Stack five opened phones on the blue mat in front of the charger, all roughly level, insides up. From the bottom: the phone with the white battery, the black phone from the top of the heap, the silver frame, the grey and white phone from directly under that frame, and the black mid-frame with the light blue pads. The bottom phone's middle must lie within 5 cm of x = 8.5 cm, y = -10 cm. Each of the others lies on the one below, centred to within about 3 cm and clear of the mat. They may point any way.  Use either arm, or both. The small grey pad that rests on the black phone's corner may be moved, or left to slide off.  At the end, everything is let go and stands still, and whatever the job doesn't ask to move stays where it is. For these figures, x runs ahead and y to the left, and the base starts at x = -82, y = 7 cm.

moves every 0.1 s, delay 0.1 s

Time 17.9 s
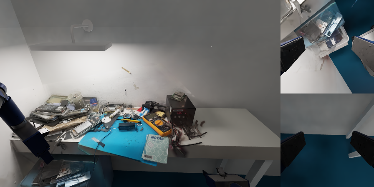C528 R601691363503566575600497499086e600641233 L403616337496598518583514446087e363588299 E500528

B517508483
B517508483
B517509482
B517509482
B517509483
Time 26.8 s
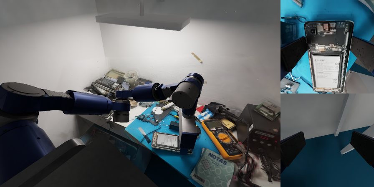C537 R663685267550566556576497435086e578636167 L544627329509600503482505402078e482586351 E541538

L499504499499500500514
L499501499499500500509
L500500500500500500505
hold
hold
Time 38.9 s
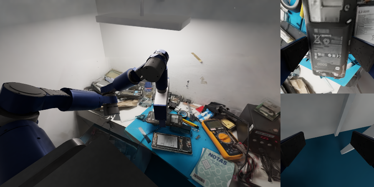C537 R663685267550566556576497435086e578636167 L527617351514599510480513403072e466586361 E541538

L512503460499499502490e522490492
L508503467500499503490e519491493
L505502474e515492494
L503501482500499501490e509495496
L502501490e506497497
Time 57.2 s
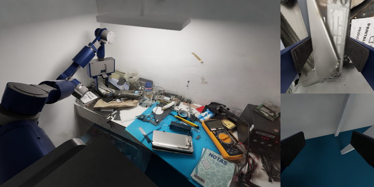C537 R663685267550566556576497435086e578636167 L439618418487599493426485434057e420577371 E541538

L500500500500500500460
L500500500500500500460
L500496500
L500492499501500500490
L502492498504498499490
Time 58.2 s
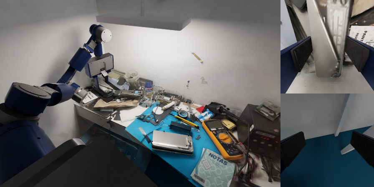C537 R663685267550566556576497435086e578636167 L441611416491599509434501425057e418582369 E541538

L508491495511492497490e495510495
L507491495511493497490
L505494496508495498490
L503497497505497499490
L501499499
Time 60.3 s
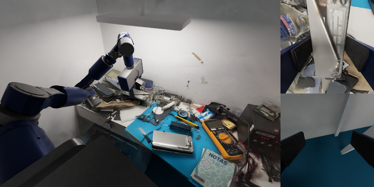C537 R663685267550566556576497435086e578636167 L496612394512598516457520412057e438586369 E541538

L554501450494498496490e530490500
L549500448494498497490e530488499
L543501446495497499490e530487498
L536501446495496500490e529487497
L531502446495496500490e528487495
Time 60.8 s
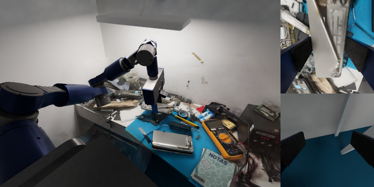C537 R663685267550566556576497435086e578636167 L522613367516598506464512407057e454580369 E541538

L524503448496497501490e526486495
L518503452497496502490e525486494
L514503456497496503490e523486493
L510503460498497503490e521487493
L506504466499496503490e517489494
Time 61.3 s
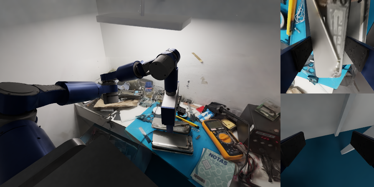C537 R663685267550566556576497435086e578636167 L533615341512599501472504404057e467573366 E541538

L503504472499497503490e514490495
L502503478500498502490e511492496
L500503484500498501490e507495497
L500501491e504497498
L500501497e502499499
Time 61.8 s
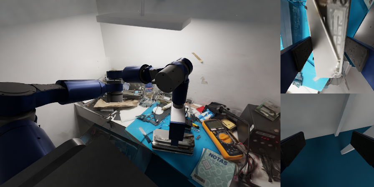C537 R663685267550566556576497435086e578636167 L535617329508600500478502403057e474569363 E541538

hold
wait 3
L499504500
L498509500
L499510500e504523492
L500508501e506528489
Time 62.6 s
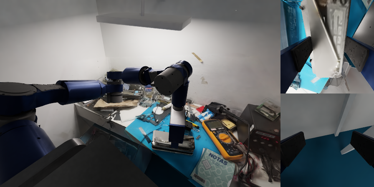C537 R663685267550566556576497435086e578636167 L534619328509600501478502403057e474570363 E541538

L499507499
L500504499
L500502500500499501516e505512493
L500501500500499501516e505511493
L500500499500500500509
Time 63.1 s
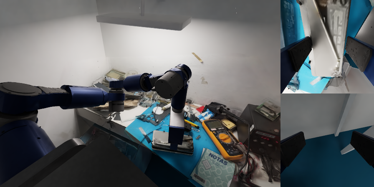C537 R663685267550566556576497435086e578636167 L534621328508600500478502402068e475579360 E541538

hold
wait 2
L500496500
L500492500
L500485501e510506490
L501480501e513507487
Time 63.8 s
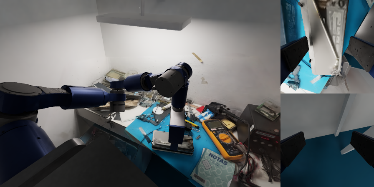C537 R663685267550566556576497435086e578636167 L534618329508600501478502402073e477579359 E541538

L501484500499501500510
L500489500499501500510
L500495500e504503495
Le504506495
hold
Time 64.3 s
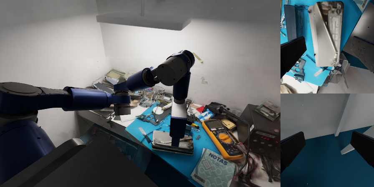C537 R663685267550566556576497435086e578636167 L534612329508600500478502403082e481580355 E541538

hold
hold
L499501509501500500500e497499503
L496504533503497502500e488496511
L490506563506494505500e478492519
L479507588508492507500e469488525
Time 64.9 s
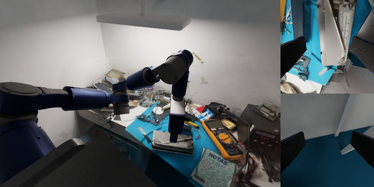C537 R663685267550566556576497435086e578636167 L533614338506600503479504402082e477579358 E541538

L466504601508490507500e461486527
L452500608507489508500e456483526
L443495601506489508500e458482522
L440492585505490507500e462483517
L446492564504492506500e468486512
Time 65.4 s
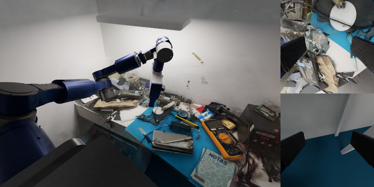C537 R663685267550566556576497435086e578636167 L510614390490598515495514401082e458572370 E541538

L466495537502496504500e482491506
L487498514e493497502
L499499502
hold
hold
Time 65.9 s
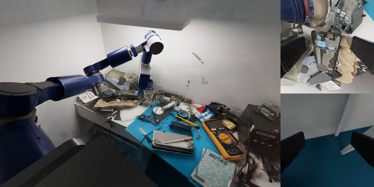C537 R663685267550566556576497435086e578636167 L498612405484597517500517401082e450568373 E541538

hold
L500502501498500500500
L500503502497500500500
L500505504493502501500
L501507505488503502500
L501507505488503501500e519494495
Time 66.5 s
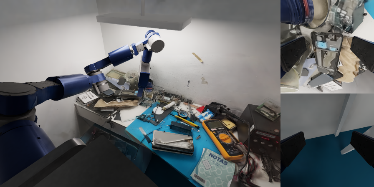C537 R663685267550566556576497435086e578636167 L498614406483598509498509400082e452566373 E541538

L502506504489503501500e521494494
L501508502493501501500
L499509501497500500500
L499509500
L499509500
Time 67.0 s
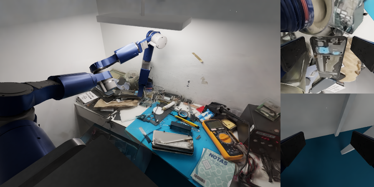C537 R663685267550566556576497435086e578636167 L498618407482598496494495400082e458564371 E541538

L499506500
L499504500e504509497
L500502500500500500460e505507497
L501502499500500500460
L500500500500500500460
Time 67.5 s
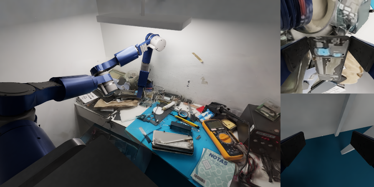C537 R663685267550566556576497435086e578636167 L497620408482598496495495400071e458567370 E541538

L500500500500500500460
L500500500500500500460
L498495499
L497490498501499500490
L497484491503495501490
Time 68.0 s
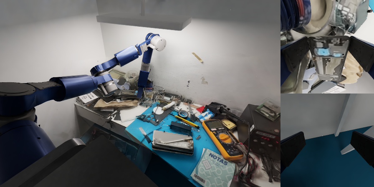C537 R663685267550566556576497435086e578636167 L497619407482598496494495400071e459567370 E541538

L498480483506492502490
L499484484505494502490
L499488488504495502490e508508496
L500494495502497501490e507507496
hold
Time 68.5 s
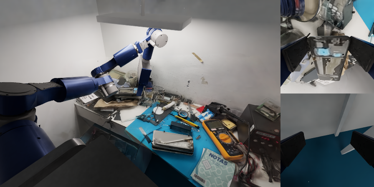C537 R663685267550566556576497435086e578636167 L497610401479598502505503400071e459569370 E541538

hold
hold
hold
L509501493500501500490e505501498
L533504476500504499490e519501492
L560506452500507499490e536500484
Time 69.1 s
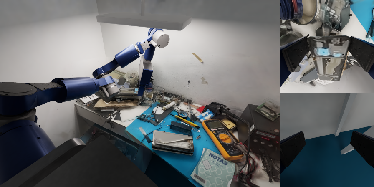C537 R663685267550566556576497435086e578636167 L500611398479598502505503400071e463570368 E541538

L578507427501510498490e550498475
L583505408501512498490e555495466
L575502397501512498490e556491459
L562498394503511497490e550490456
L545497400503511498490e543489456
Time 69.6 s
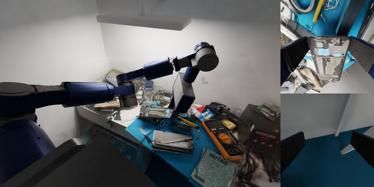C537 R663685267550566556576497435086e578636167 L539614354483598508488506401071e487568353 E541538

L528497420502509498490e531490464
L515498452501505499490e518493477
L505499482e507497491
L501500497
hold
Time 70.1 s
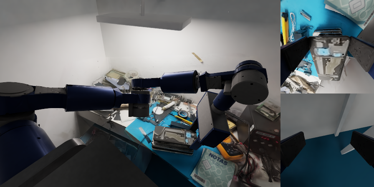C537 R663685267550566556576497435086e578636167 L550612325487598512477509403071e500564339 E541538

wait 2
L499506499501499499490
L498513499
L498514499e500523493
L499512499e502525490
L499508500
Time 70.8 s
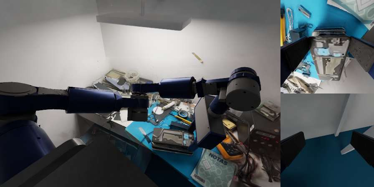C537 R663685267550566556576497435086e578636167 L549617326487598514479511403071e499569339 E541538

L500505500
L500503500500500500514e502509493
L500501500500500500514e502508493
L500501499500500500508
hold
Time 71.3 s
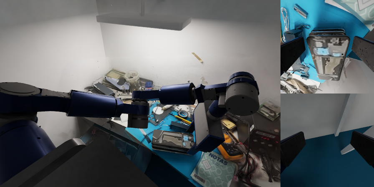C537 R663685267550566556576497435086e578636167 L549619326487598513479510403086e500574336 E541538

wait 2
L500496500
L500492500
L501487499
L502482499e508498485
L503485499e509501484
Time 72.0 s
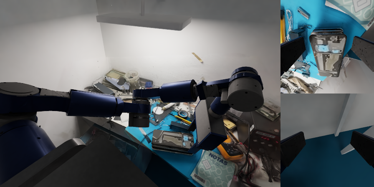C537 R663685267550566556576497435086e578636167 L550614326488598514479511403086e501572335 E541538

L503491497
L501495498
hold
hold
hold
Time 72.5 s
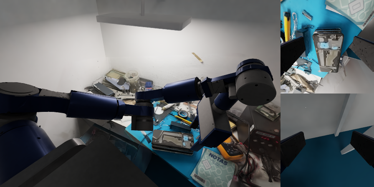C537 R663685267550566556576497435086e578636167 L550611325487598513479511403086e503572331 E541538

L499497498e500500500
L495490491502499497500e499500502
L490482484503499493500e498501504
L484479482504501492500e498502504
L480480483505502492500e498501504
L482485487504502493500e498501503
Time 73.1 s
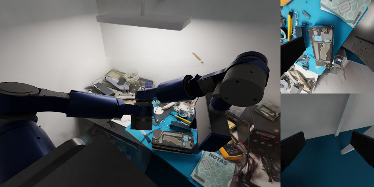C537 R663685267550566556576497435086e578636167 L546602318497598518480518404085e503572332 E541538

L488491493503501496500e499501502
L495497497e500500501
hold
hold
hold
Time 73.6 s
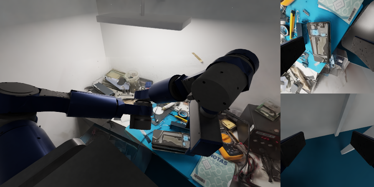C537 R663685267550566556576497435086e578636167 L541599315503598522480522405085e502572333 E541538

hold
hold
hold
hold
hold
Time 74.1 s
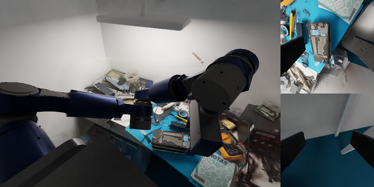C537 R663685267550566556576497435086e578636167 L541599315503598522480522405085e502572333 E541538

hold
hold
hold
hold
hold
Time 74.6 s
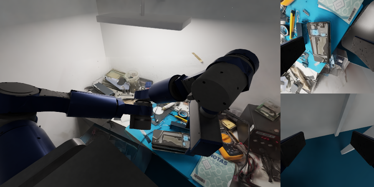C537 R663685267550566556576497435086e578636167 L541599315502598522480522405085e502572333 E541538

done
